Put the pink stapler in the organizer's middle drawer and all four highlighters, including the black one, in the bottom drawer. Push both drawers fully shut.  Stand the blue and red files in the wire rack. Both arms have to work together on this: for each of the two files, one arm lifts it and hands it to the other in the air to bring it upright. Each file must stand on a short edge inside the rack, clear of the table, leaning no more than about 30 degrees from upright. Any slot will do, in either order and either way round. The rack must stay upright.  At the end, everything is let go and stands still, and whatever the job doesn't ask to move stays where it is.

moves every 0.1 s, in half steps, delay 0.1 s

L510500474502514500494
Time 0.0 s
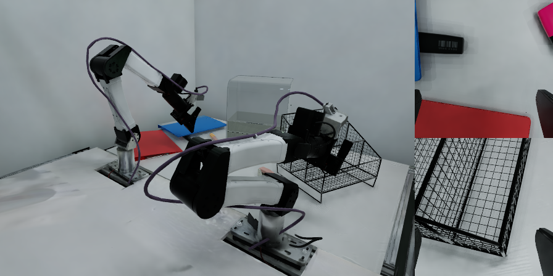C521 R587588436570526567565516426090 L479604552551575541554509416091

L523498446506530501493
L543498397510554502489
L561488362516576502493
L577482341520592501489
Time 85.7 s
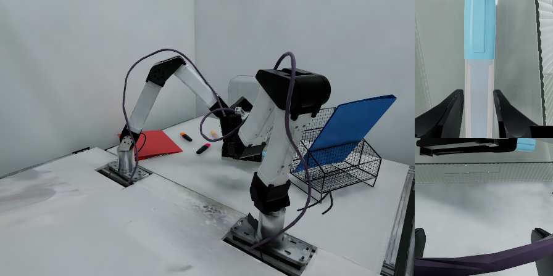C521 R535602475534526590594497466084 L552617507569572505457547423021

R492490508 L526506504501504494490
R492490508 L524508504
R492490508 L524508504
R494490509 L524508504
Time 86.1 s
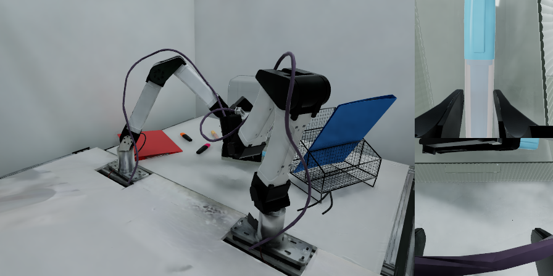C521 R534602475533526591594497466084 L552617507570572505457547423021

R494490509 L522508503
R494490509 L522508503
R494490509 L522508503
R494490509 L521510505
R494490509 L522510503
R494490509 L519508505
R494490509 L518504504
R494490507 L518500504
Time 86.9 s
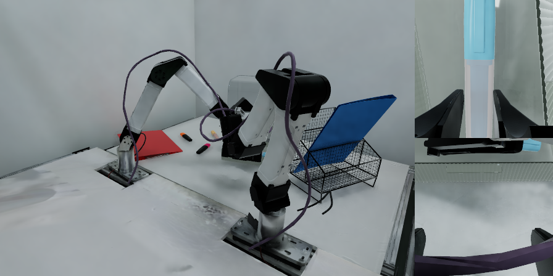C521 R534602475533526591594497466084 L553618507570571505457547423021

R496492507 L518502504
R497494505 L516502504
R497494503 L515504506
R499496504 L516504504
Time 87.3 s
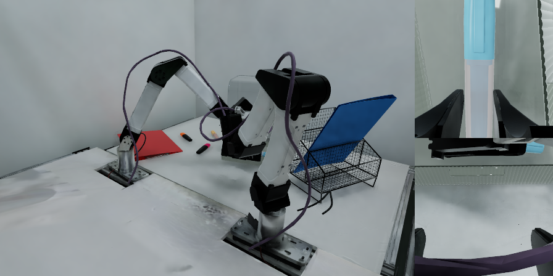C521 R534601475533525591594498467084 L553617507570571505457548423021

R499496504 L516504504
R499496504 L515504506
R499496504 L515504506
R499496504 L515504506
R499496504 L515504506
R500496502 L515504506
L512504503
L508502502
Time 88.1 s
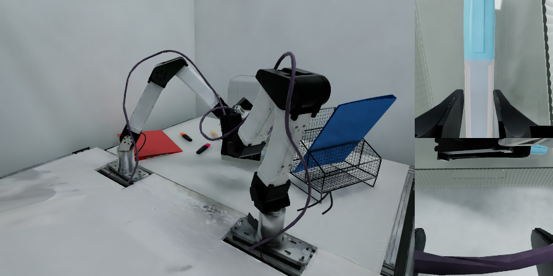C521 R533600476532525591594499467084 L555618507571571505457548423021

hold
L502498499
hold
hold
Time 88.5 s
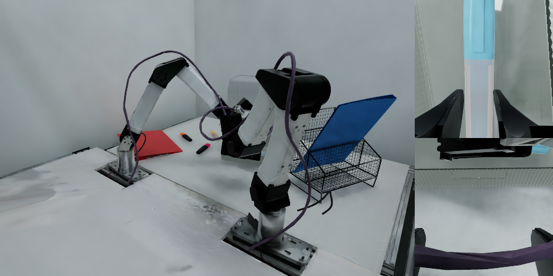C521 R533600476532525591594499467084 L555618508571570504457548424021

hold
hold
L500498498500500500514
L499498498500500500508
L491484494498498501506
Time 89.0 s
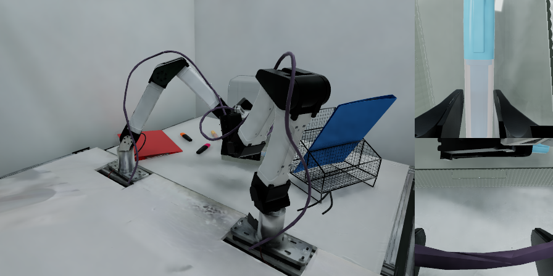C521 R533600476532525591594499467084 L555618508571570504457548424026

L484468488
L470446481496494501500
L457424475495492503500
L426408481488474497500
